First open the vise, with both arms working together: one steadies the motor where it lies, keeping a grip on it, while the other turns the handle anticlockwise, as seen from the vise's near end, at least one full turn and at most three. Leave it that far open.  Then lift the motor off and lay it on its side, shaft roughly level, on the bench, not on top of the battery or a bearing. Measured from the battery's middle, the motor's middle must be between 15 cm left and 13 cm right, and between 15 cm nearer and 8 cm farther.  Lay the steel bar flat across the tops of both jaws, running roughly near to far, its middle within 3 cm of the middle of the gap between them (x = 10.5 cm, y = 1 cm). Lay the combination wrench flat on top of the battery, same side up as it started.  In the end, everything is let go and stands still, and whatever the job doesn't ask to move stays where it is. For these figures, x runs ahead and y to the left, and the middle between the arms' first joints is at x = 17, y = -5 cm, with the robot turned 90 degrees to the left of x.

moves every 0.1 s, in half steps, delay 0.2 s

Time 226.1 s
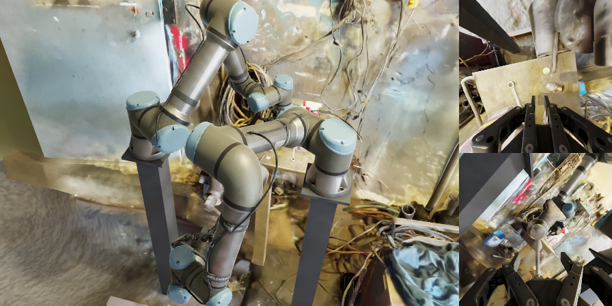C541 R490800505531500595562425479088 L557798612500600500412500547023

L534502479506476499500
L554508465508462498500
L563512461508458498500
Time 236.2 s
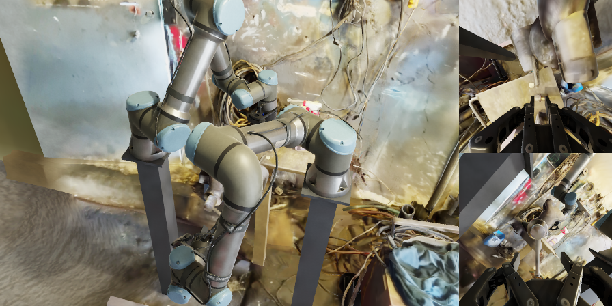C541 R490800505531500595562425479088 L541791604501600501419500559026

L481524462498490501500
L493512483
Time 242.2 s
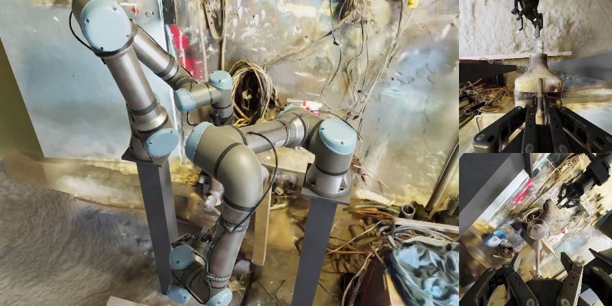C541 R490800505531500595562425479088 L497761554500600499405500532023

hold
hold
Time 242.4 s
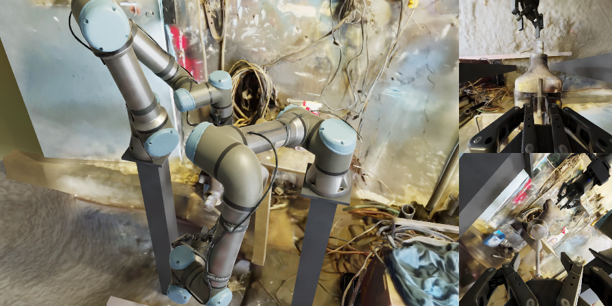C541 R490800505531500595562425479088 L497761554500600499405500531028

hold
L501484502500500500516
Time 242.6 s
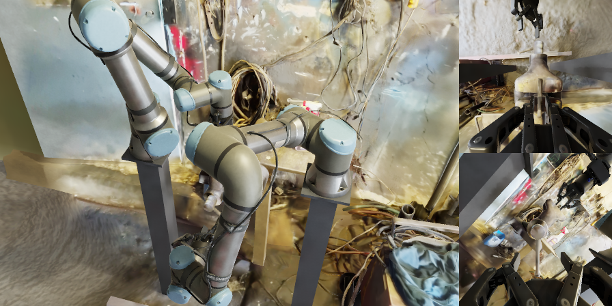C541 R490800505531500595562425479088 L497761554500600499405500532028

L501466502500500500516
L501438502500500500540
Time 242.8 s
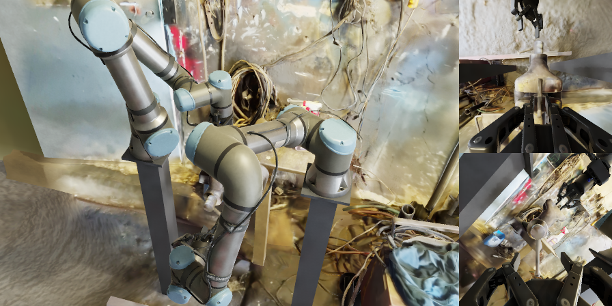C541 R490800505531500595562425479088 L497761554500600499405500532028

L500424500500500500530
L501422502502500499540
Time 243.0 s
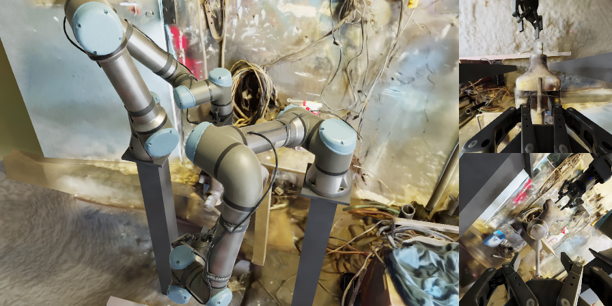C541 R490800505531500595562425479088 L497757554500600499405500532042

L501432502502500499531
L500462500500500500519
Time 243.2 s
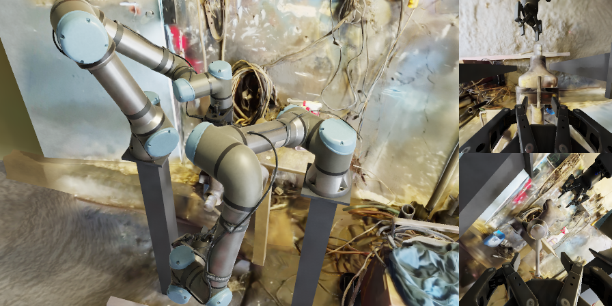C541 R490800505531500595562425479088 L497750554500600499405500532062

L500484500500500500507
hold
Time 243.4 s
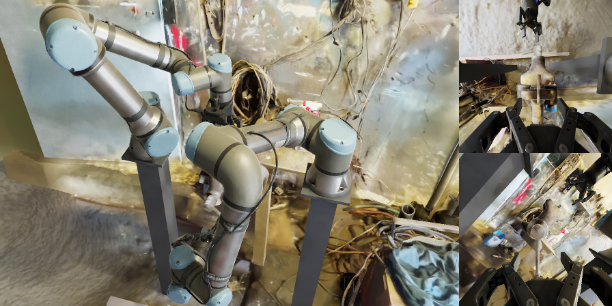C541 R490800505531500595562425479088 L497744554500600500405500532083

hold
hold
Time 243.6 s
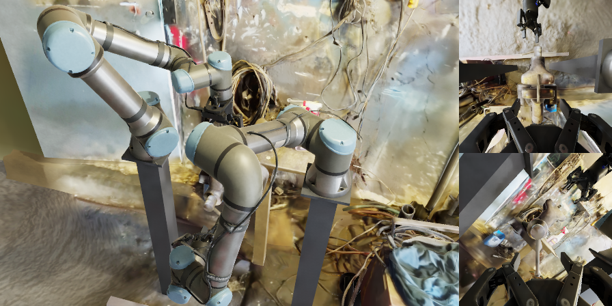C541 R490800505531500595562425479088 L497743554500600500405500532087

hold
hold
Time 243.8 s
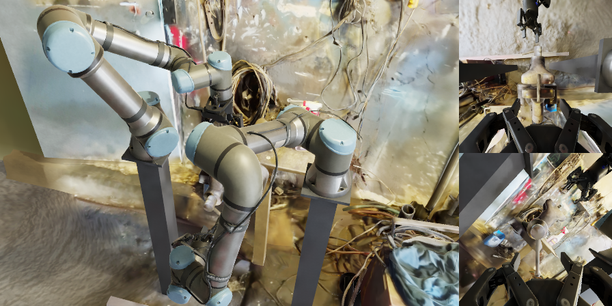C541 R490800505531500595562425479088 L497743555500600500405500532087

hold
hold
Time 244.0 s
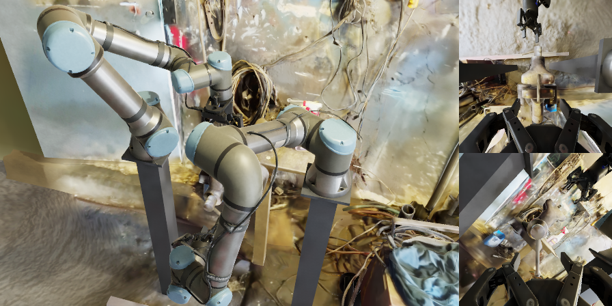C541 R490800505531500595562425479088 L497743554500600500405500532087

hold
hold
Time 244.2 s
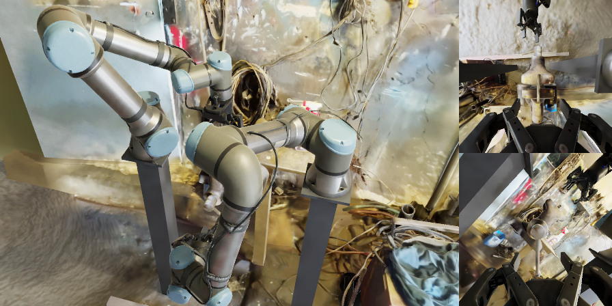C541 R490800505531500595562425479088 L497743554500600500405500532087

hold
hold
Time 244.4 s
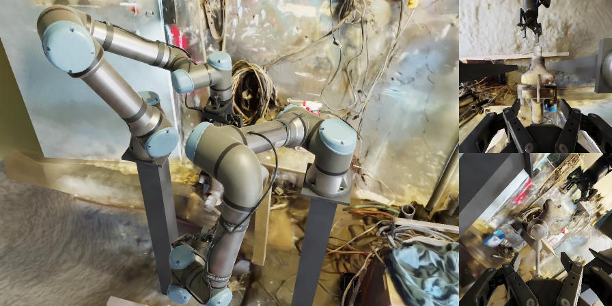C541 R490800505531500595562425479088 L497743554500600500405500532087

hold
hold
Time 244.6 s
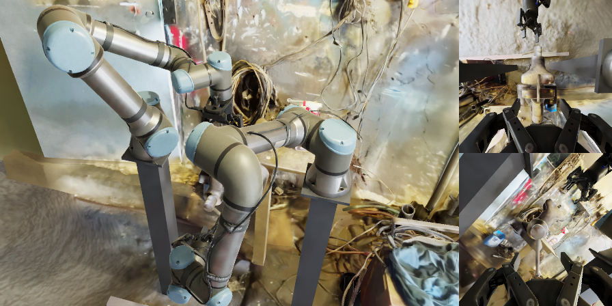C541 R490800505531500595562425479088 L497743554500600500405500532087

done
